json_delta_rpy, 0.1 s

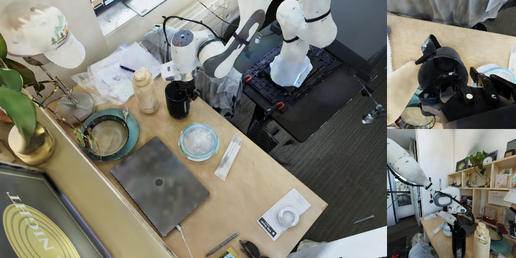R 505 -148 159, 0 1 -100, -19 98 1, 31. Camera 930 389 1219, -29 -34 -89, -75 67 -1

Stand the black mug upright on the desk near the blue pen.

{"arm": {"grip": 0.00}}
